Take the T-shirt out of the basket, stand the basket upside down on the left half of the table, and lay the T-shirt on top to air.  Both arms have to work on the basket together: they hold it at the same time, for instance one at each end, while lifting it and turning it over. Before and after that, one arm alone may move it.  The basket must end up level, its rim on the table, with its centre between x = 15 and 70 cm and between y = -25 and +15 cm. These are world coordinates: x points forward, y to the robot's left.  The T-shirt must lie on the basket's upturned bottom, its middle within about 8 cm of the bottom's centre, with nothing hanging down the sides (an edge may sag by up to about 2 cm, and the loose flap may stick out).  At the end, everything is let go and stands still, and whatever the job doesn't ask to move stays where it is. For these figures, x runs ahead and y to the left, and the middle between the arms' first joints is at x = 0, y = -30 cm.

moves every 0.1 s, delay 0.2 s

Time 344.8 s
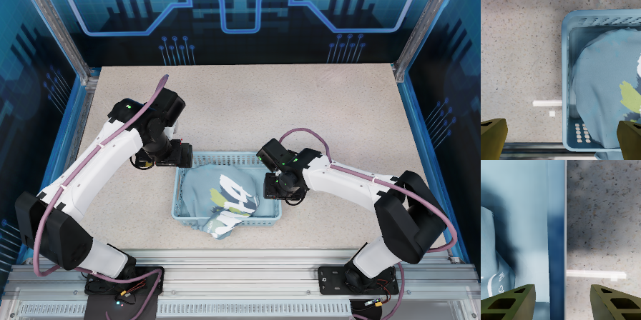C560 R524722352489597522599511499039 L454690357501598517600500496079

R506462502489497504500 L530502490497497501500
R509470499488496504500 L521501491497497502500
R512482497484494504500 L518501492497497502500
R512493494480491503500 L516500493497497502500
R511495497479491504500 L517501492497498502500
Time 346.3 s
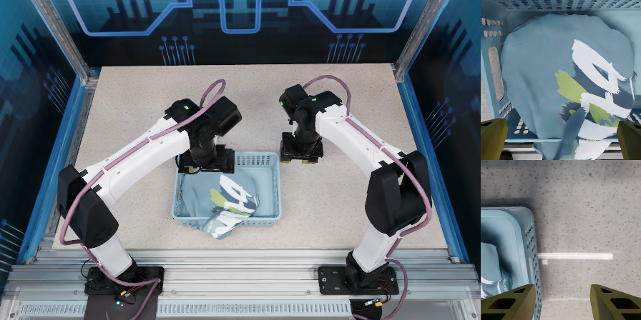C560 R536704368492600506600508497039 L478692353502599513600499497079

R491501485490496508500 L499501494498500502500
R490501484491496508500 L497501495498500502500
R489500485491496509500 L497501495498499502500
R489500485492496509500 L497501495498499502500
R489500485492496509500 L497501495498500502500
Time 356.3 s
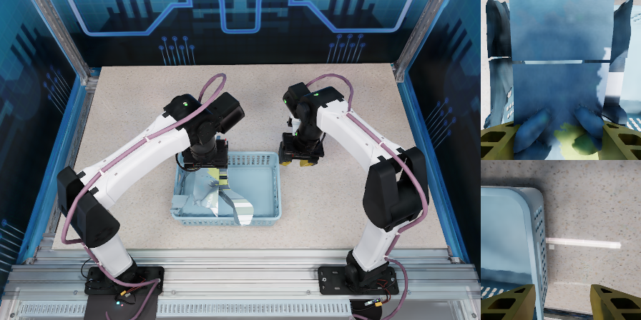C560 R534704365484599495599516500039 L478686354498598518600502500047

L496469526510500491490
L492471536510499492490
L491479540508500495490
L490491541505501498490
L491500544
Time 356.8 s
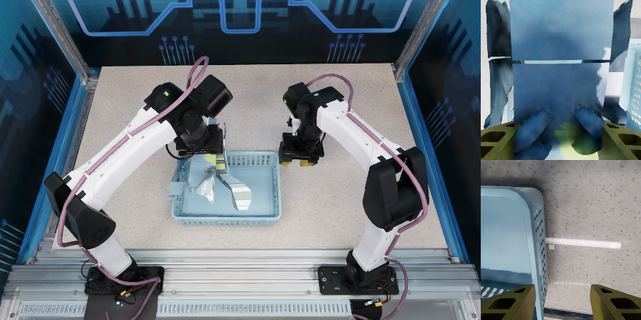C560 R534704365484599495599516500039 L475676362506596529600493501047

L492509546499502502490
L491515547498502503490
L490517546499503502490
L489517544499503502490
L487518545499502502490
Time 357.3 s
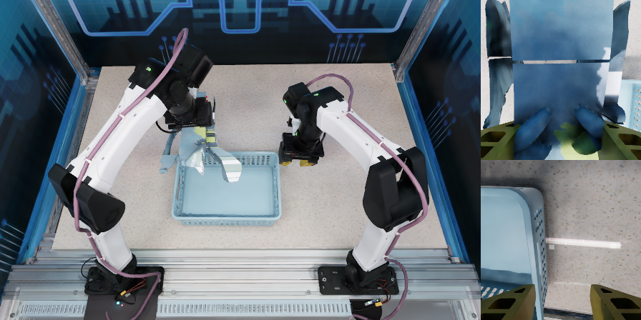C560 R534704365484599495599516500039 L469671378506594534600493502047

L487520547
L486523545498502501490
L484526543498502501490
L483528543497503501490
L483529541497503501490
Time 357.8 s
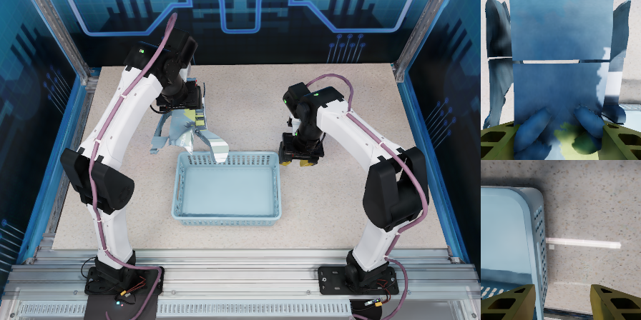C560 R534704365484599495599516500039 L461674393504594534600495502047

L481532541497502501490
L478536537496502501490
L478537535495502501490
L476538533495502501490
L475540530495502501490
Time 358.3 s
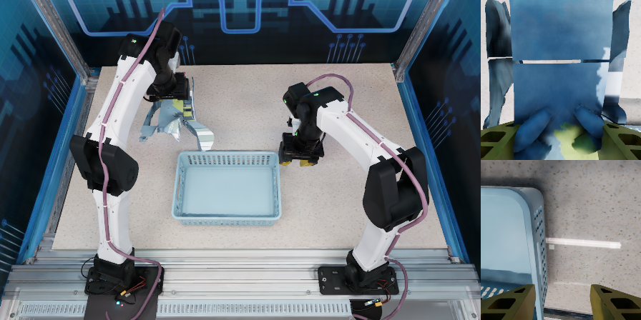C560 R534704365484599495599516500039 L451682405501595531600499502047

L474542524494502501490
L472542521493502500490
L470542519493502499490
L469542518493502499490
L465537514494502499490
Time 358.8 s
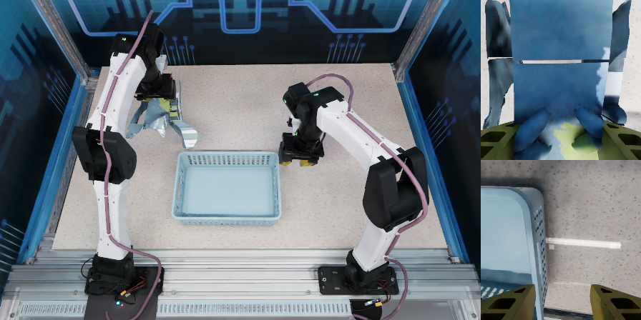C560 R534704365484599495599516500039 L439692412498597524600502501047

L463533512496502499490
L461531510497502498490
L472529509497502498490
L472532508497502498490
L471533509498502497490
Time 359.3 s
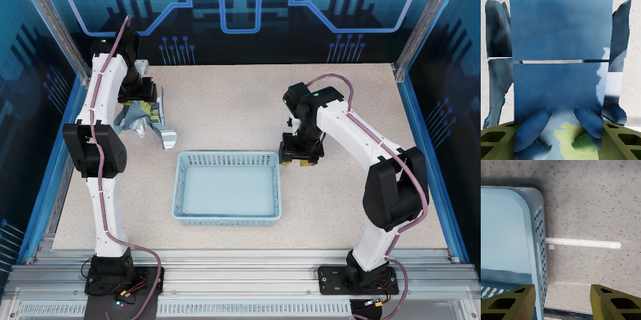C560 R534704365484599495599516500039 L423698413497598519600503502047

L466538508498502497490
L470535508499501497490
L469535509
L470534510500502498490
L466537509500502497490
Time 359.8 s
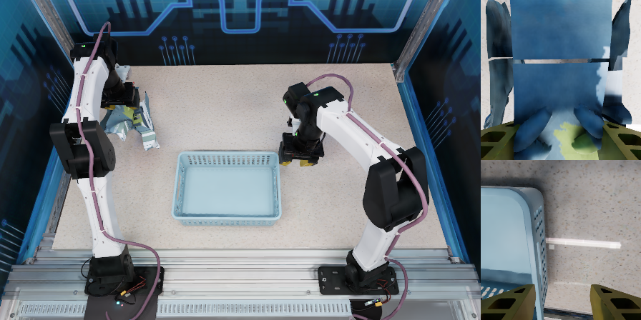C560 R534704365484599495599516500039 L409703413497599517600503502047

L472535507499502497490
L470542507499501497490
L473545507498502497490
L474547508498502497490
L481542508498501497490
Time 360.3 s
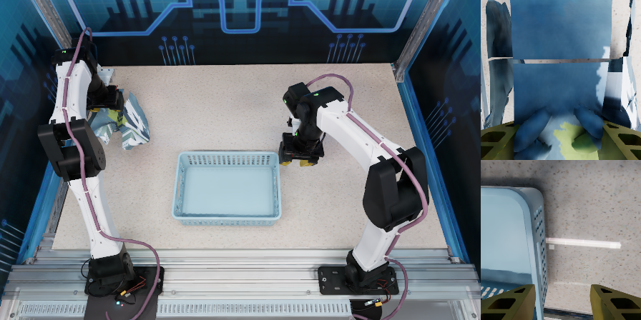C560 R534704365484599495599516500039 L397706413497598519600503501047

L486542507498501497490
L490541506498501497490
L491542506498501496490
L491542505498501496490
L493541504498500496490
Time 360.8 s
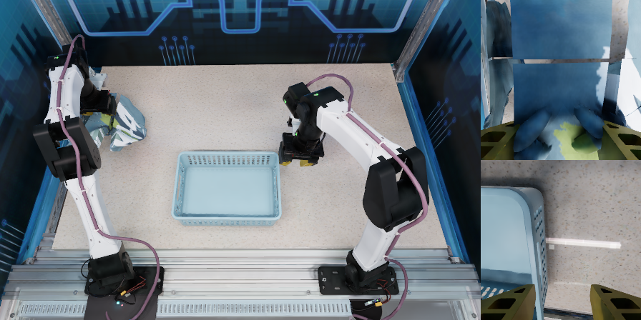C560 R534704365484599495599516500039 L390711414496598519600504500047

L496540504498500496490
L499539504498500496490
L501540504498500496490
L501541503498500496490
L500539503498500496490
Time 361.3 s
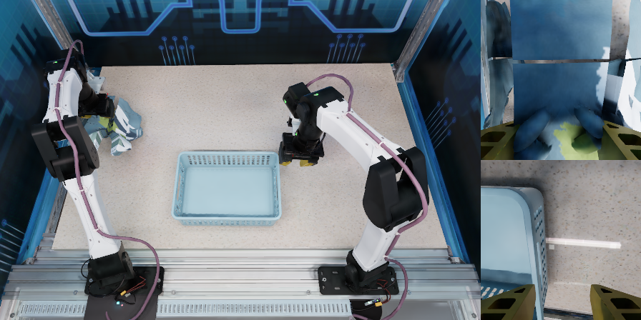C560 R534704365484599495599516500039 L387715414496598519600504500047

L501534503498500496490
L501532502498500496490
L501532501497500496490
L501532501497500496490
L501531501497500496490
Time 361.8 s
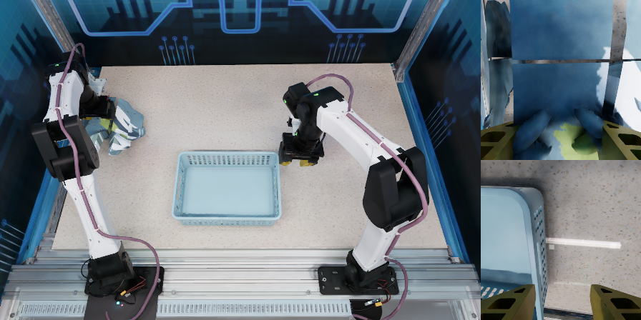C560 R534704365484599495599516500039 L387718415496598519600504500047

L502530500497500496490
L504527498496500496490
L508523496496501496490
L509519494495501496490
L505507496497501498490
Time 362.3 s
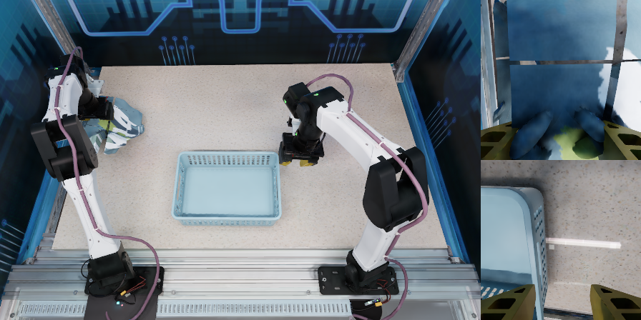C560 R534704365484599495599516500039 L385722416497598521600503501047

L505505495497501499490
L504505495497501500490
L503504496
L503503497
L503503497
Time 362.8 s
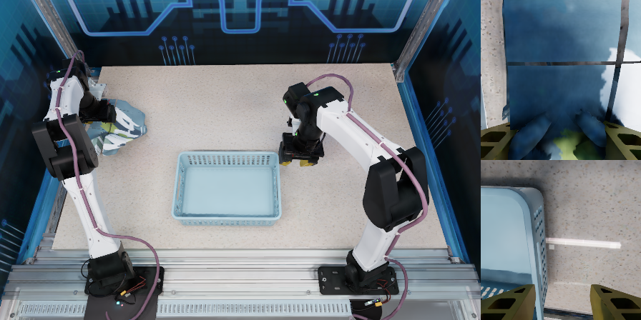C560 R534704365484599495599516500039 L385724416499598520600501501047

L502503497
L502502497
L502502497
L502502497
L502502497
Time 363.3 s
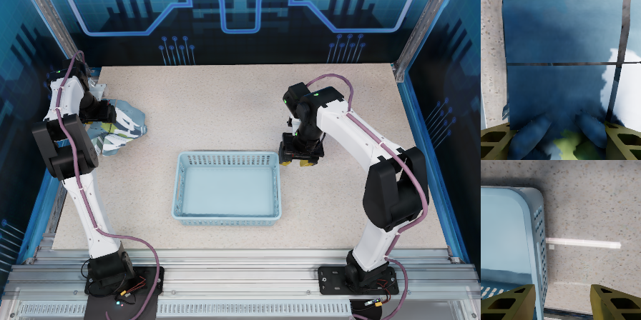C560 R534704365484599495599516500039 L386725416499598520600501501046

L502502497
L501502497
L501502497
L501502497
L500502497
L500501497498499499524
L500501497498499499524
L500499497498500499522
L500495499
L500489500
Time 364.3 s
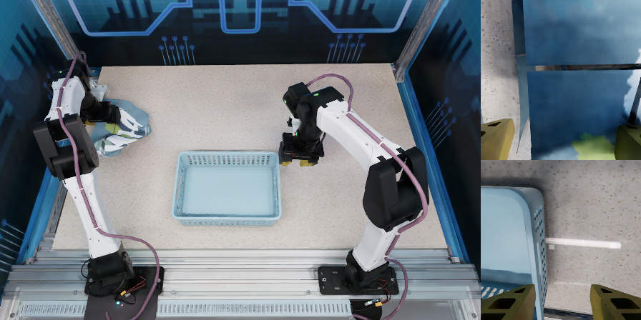C560 R534704365484599495599516500039 L386725415499598518600501501069

L500482500
L502470499500499500505
L503458498
L509448495504499501500
L513440494507498502500
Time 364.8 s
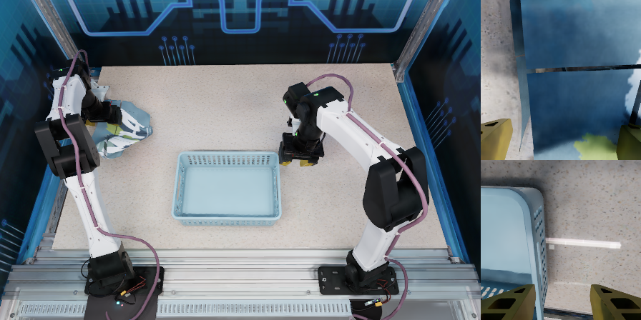C560 R534704365484599495599516500039 L388725414501599513600499499073

L515437492508497502500
L520431488509496502466
L523430486510496501466
L523435484509495501482
L525443483508495500500
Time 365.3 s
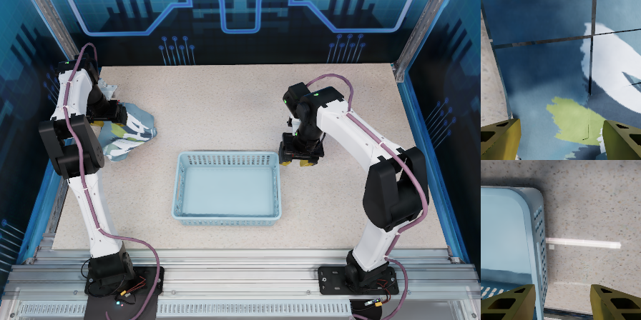C560 R534704365484599495599516500039 L397718408503600507600497496049

L526449482507494499500
L527453481507494499500
L528454481508494498500
L530455481509494498500
L530457482509494497500
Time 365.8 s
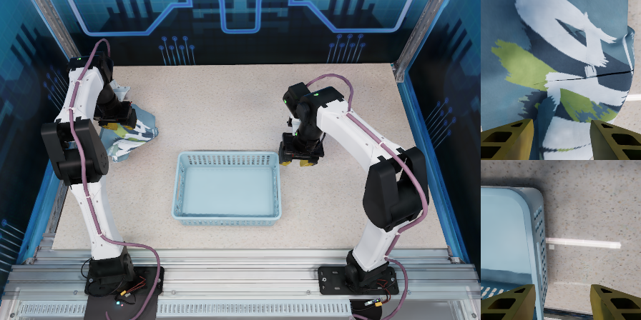C560 R534704365484599495599516500039 L410710398504600501600496495041

R497500500 L531460482509494497500
R494499501 L531463482508493496500
R492499501 L531465482508493496500
R489499503 L532467482508493495500
R484498504 L532469480508493495500
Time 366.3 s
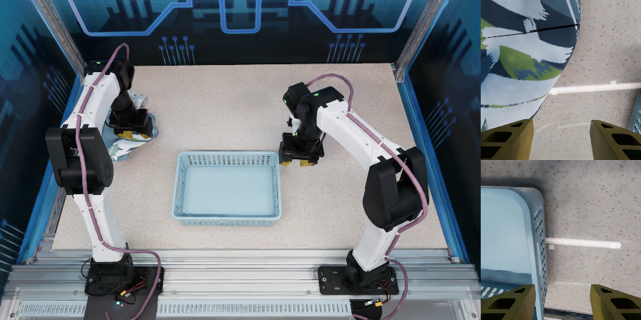C560 R534704365484599495599516500039 L425707388505600495600495494041

R480497505 L532470481508493494500
R479496505 L532472481509493494500
R481495504 L531474484509493494500
R483496504 L528475487510493494500
R486496503 L523475496511493494500
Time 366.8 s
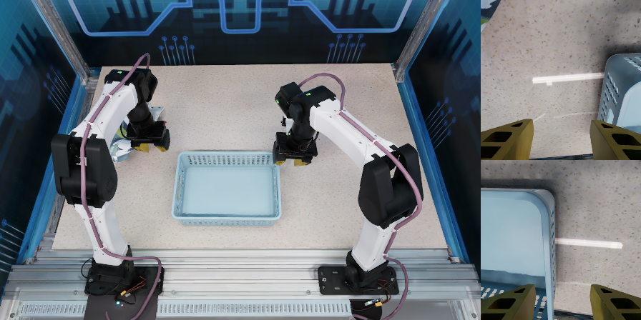C560 R530705366484599495599516500039 L438707376507599489600492494041

R487496502500502499500 L518476500512492493500
R489497502 L515477504513493493500
R490496502 L513478505513493493500
R492497501 L513477508514494494500
R493497500 L512477510514494494500
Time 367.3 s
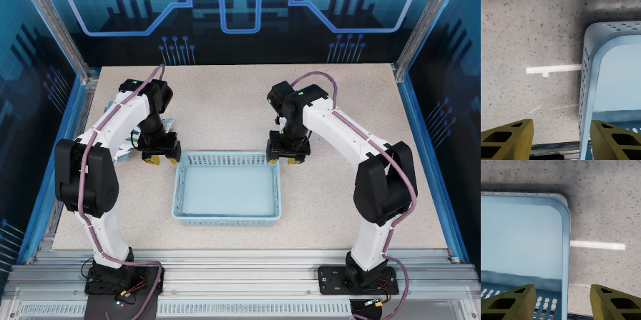C560 R526704367484599496599516500039 L446708367508598484600491495041

R493497499 L511476511514494493500
R493498499 L510476512514494493500
R493498499 L510476512514494493500
R493498500 L510476512514495493500
R494497500 L508476513515495493500
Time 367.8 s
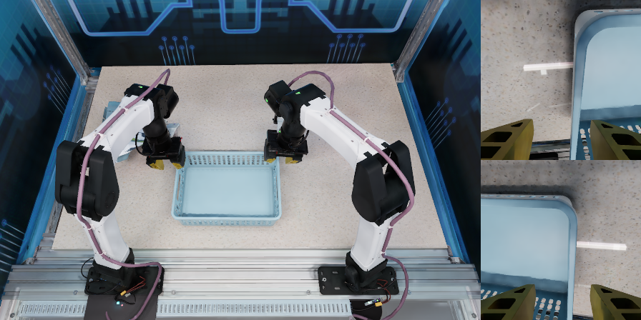C560 R524704367484599496599516499039 L449709364508598482600491496041

R495497499 L506475515515495494500
R496497498 L505475516515495494500
R496498498 L505474517515495494500
R497498498 L505474517515495494500
R498498498 L504474517514495494500
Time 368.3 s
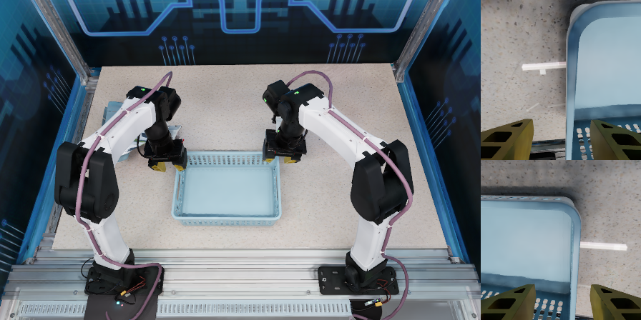C560 R523704368484599497599516499039 L450709363509598482599491496040

R500499498 L503476515513496494500
L502482512510497495500
L502488510507498497500
L501494507503499499500
L500497505
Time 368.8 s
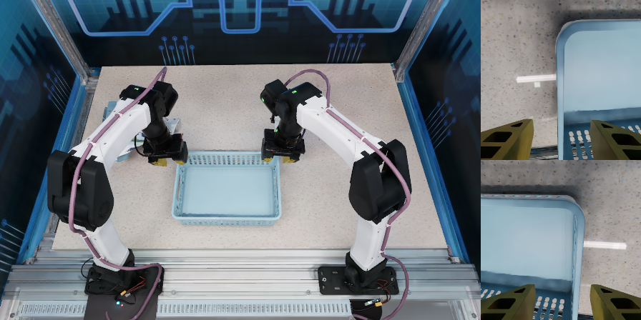C560 R523703367485599496599515499039 L452704366513599493599486498040

L499498504
L499501501
L498502500
L498502500
L498502500
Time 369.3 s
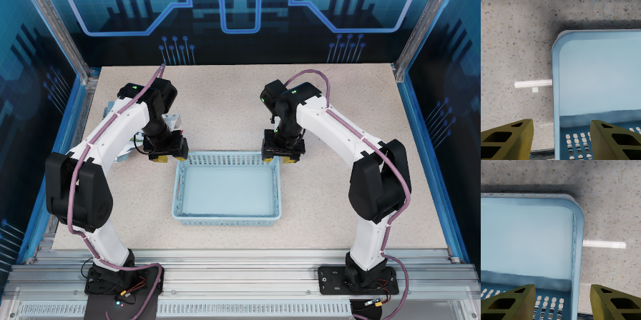C560 R523703367485599496599515499039 L452703367515599496599485498040

L499502499
L500502499
L500503499
L500503499
L499503498
L499502498
L499501498
L499501498
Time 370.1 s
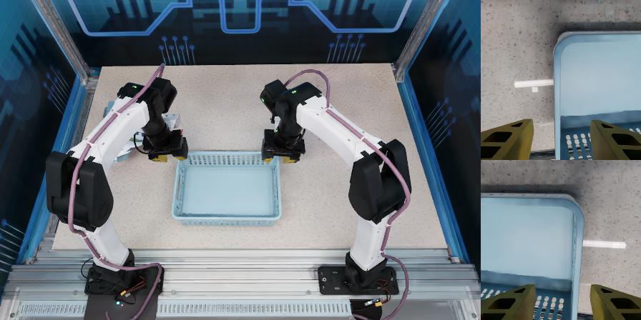C560 R523703367485599496599515499039 L452703368515599496599485499040

L499501498
R501507503495500501500 L501508500495501500500
R503514505491499501500 L502515502491502500500
R505526505484498501500 L503526503485503500500
R507530501480497502500 L503529501482503499500
R507524498482497503500 L502522497484503499500
R505517494485497504500 L501517493487503499500
